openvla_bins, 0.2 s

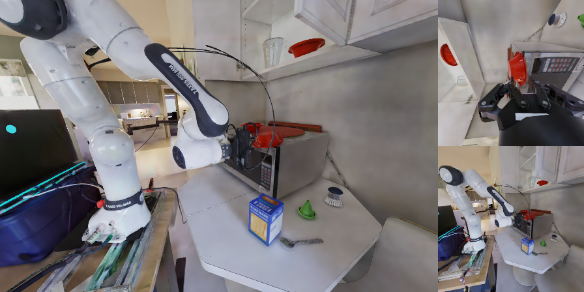R 144 -14 611, 75 -14 64, -1 97 22, 44. Camera 490, -4 -96 -27

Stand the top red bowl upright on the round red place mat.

131 133 132 134 130 117 62
